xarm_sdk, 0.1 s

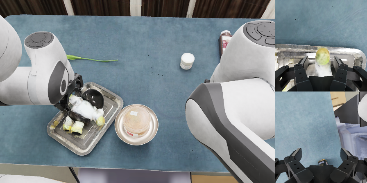R 271 -162 221, -1 0 -100, -99 16 1, 85. L 363 280 48, 0 -1 -100, 92 -39 0, 55. Camera 3 -3 811, 49 6 -87, 12 -99 0
right.set_servo_cartesian([270.6, -162.1, 221.1, 179.5, 0.0, -99.4])
right.set_gripper_position(845)
left.set_servo_cartesian([362.7, 280.0, 47.6, 179.7, 0.3, 67.0])
left.set_gripper_position(551)

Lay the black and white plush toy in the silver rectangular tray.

right.set_servo_cartesian([270.7, -162.1, 220.9, 179.6, 0.0, -99.4])
right.set_gripper_position(850)
left.set_servo_cartesian([363.7, 279.8, 57.8, 179.7, 0.3, 66.6])
left.set_gripper_position(555)
